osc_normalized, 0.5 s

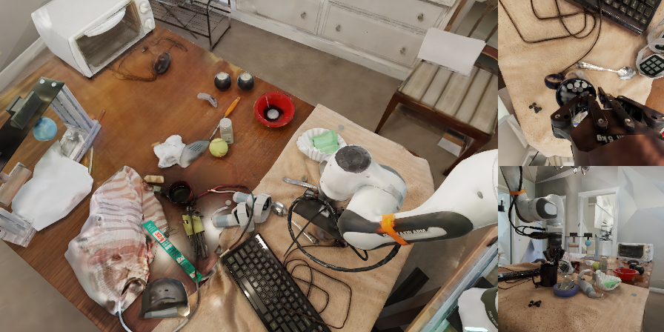R 485 166 88, 1 0 -100, 97 25 1, 19. Camera 359 546 1046, 35 -30 -89, -65 -76 0

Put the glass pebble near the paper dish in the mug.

[0.041, -0.070, 0.351, 0.004, 0.006, 0.007, 0.19]
